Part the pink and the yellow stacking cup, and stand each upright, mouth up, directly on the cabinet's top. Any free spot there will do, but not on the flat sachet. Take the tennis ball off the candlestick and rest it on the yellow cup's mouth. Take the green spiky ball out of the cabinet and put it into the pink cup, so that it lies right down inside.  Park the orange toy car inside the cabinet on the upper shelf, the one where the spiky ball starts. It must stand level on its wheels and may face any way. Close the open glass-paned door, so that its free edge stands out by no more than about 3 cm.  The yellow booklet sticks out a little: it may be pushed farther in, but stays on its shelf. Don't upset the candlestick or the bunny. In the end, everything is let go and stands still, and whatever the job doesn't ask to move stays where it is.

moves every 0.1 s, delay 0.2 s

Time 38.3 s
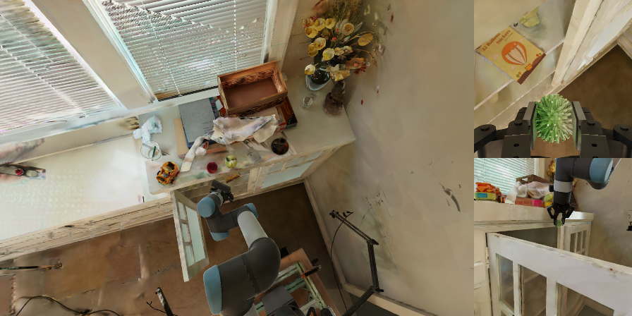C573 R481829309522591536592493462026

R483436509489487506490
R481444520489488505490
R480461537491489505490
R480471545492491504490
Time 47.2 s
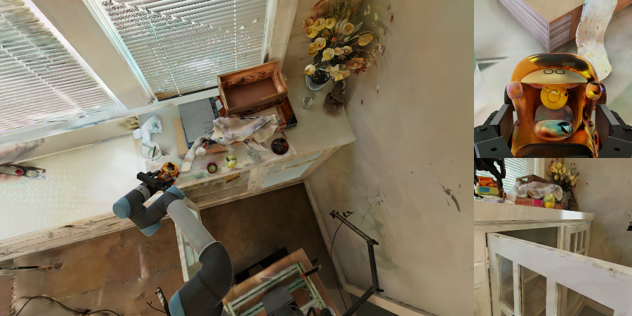C573 R411801321530570565591500458064

R536498442501464500490
R537499442500464500490
R541511453500468500490
R543522464500472500490
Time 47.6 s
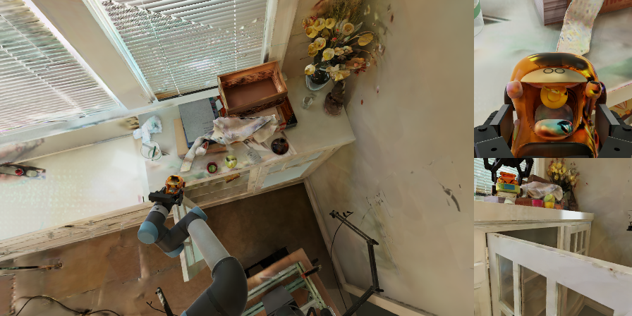C573 R423801301501570572600500499064

R545539485500480500490
R545547497501486500490
R544556508500492500490
R542560510500493500490
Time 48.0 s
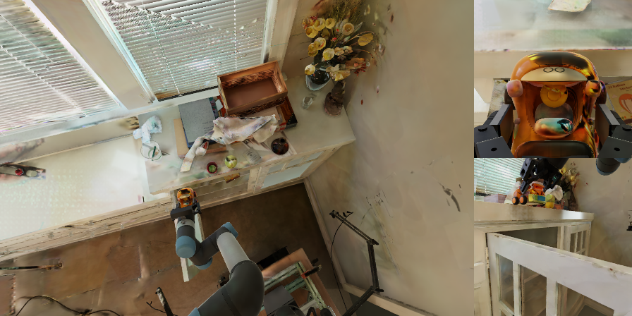C573 R439813293481570569596500527064

R535565510500495500490
R529569508500496500490
R519572506
R514574505
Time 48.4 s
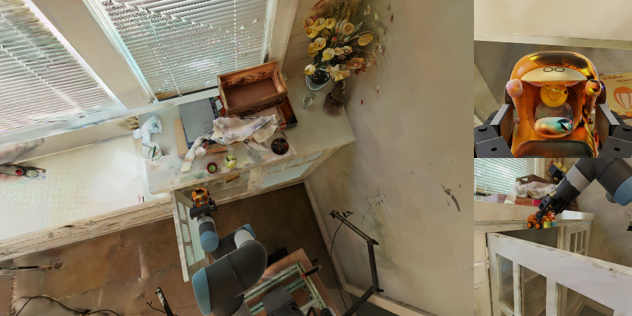C573 R453835296476569568594500534064

R508575504
R506576504
R504570503
R503565503
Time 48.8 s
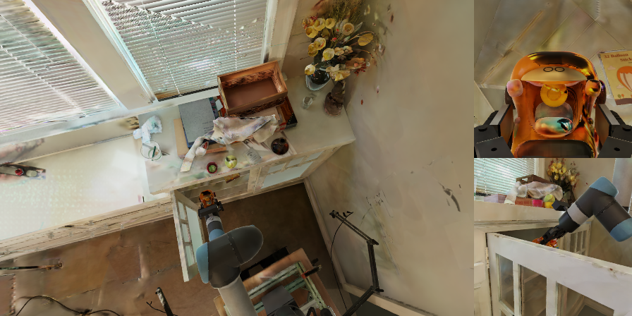C573 R457862298475570567594500535064

R503548501
R502536501
R501517500
R500508500
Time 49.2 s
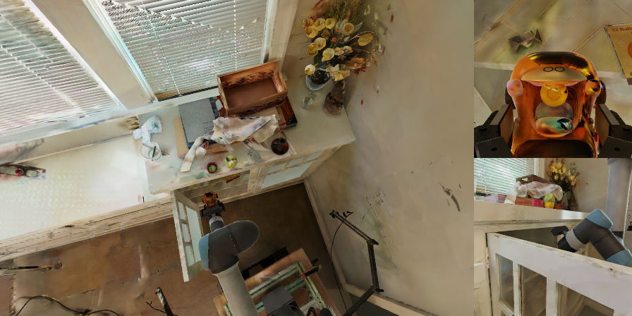C573 R458881299475570567594500535064

R501502499
R501502499
hold
hold
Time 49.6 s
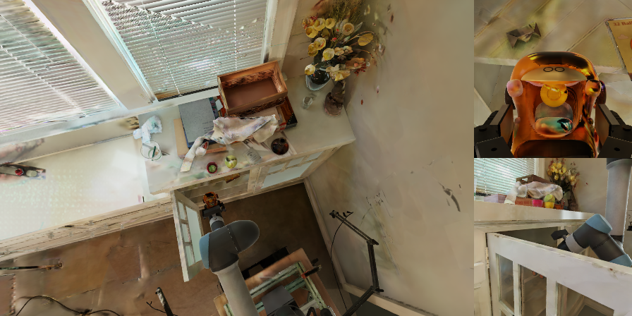C573 R458883299475570567594500535064

hold
R499504510
R499508520
R499514538
R499519549
R498523559
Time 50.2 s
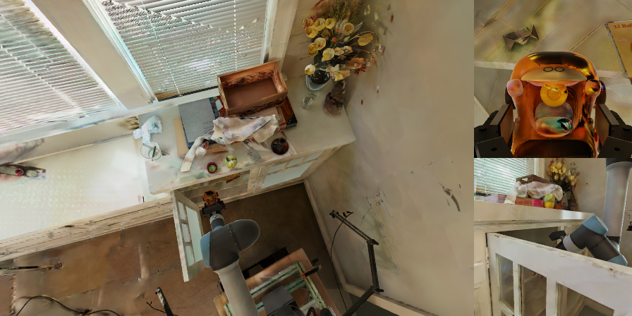C573 R458885306475570567594500535064

R498524561
R497522559
R495520556
R491516549
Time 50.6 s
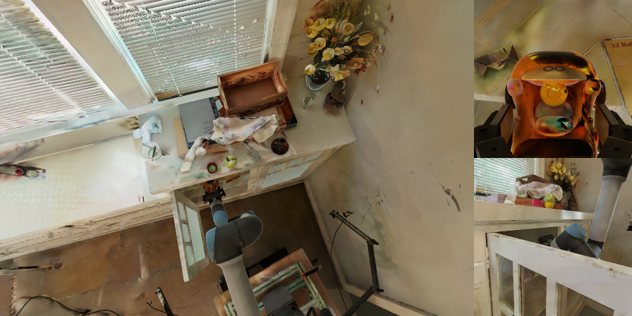C573 R457893328475570567594500535064

R489513544
R488510538
R488510536
R491511524
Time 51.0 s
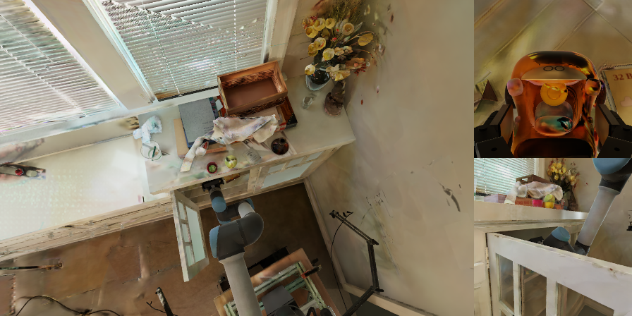C573 R453898345475570567594500535064

R495513514
R499509504
R499505501
hold
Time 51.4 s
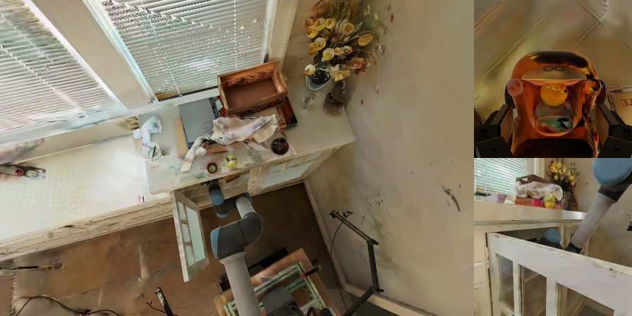C573 R450902352475570567594500535064

hold
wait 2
R500500500500499500521
R500500500500499500521
R500500500500499500521
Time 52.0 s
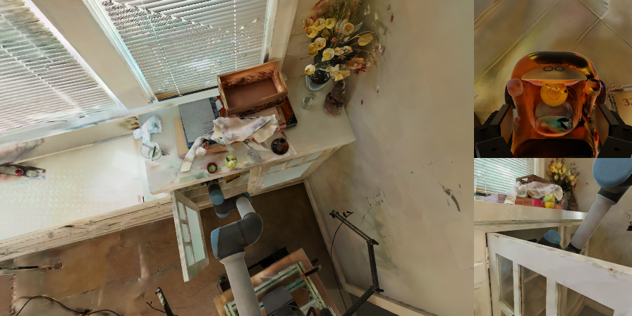C573 R450902352475570567594500535064

R500500500500500500516
hold
hold
hold
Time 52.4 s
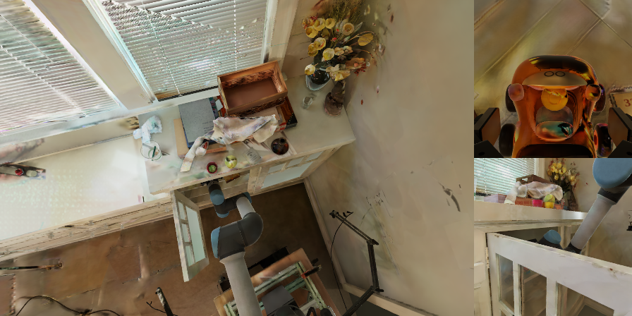C573 R450902352475570567594500535085

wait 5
R503494493
R505487487
R507477477
R508471473
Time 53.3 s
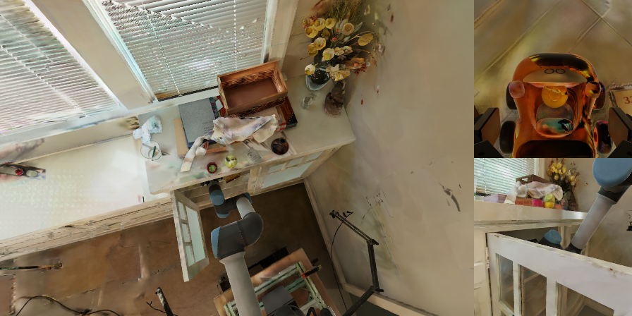C573 R451901349475570567593500536085

R508466460
R507464452
R505465447
R504467450
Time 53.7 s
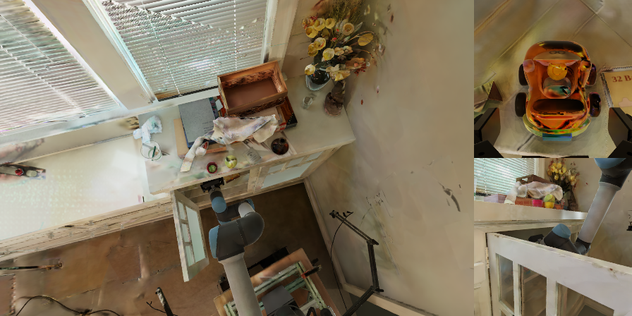C573 R454893337475570567593500536085

R503474463
R502480474
R500488489
R499493496
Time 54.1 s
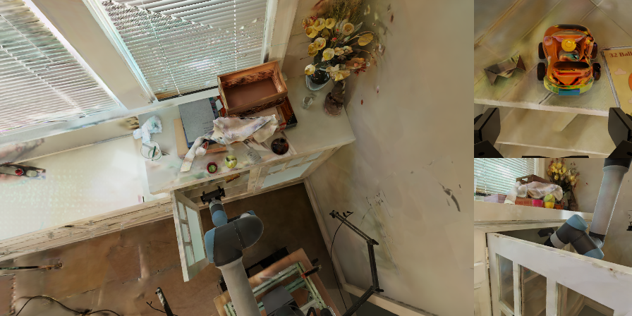C573 R456883320475570567593500536085

R498496502
R499496502
R499496502
R499496502
R499497501
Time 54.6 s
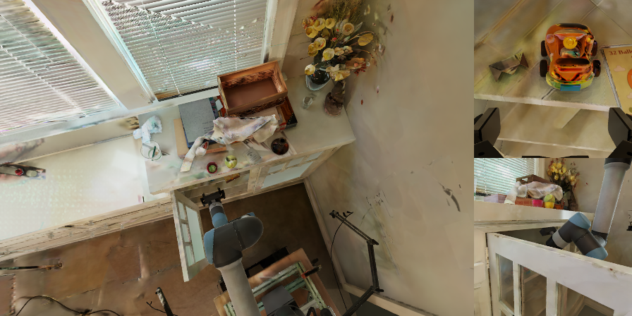C573 R456882318475570567593500536085

R499498501
hold
hold
hold
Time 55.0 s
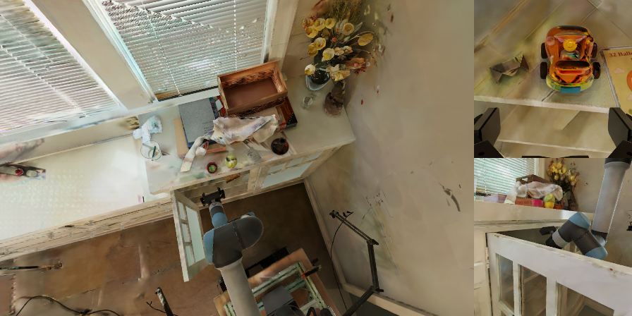C573 R456881318474570567593500535085

hold
R498491495499502500460
R496481490498505500460
R492463480496509500460
R490451474495512500460
R487440467494515500460
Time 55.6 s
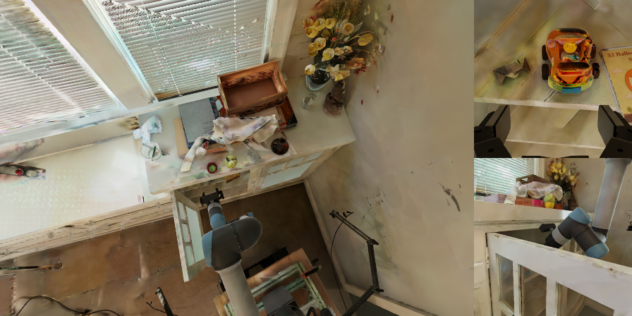C573 R455875315478571567595501530054

R486437466493516501460
R483437463493516501465
R482439462493516501480
R474447456493517500495
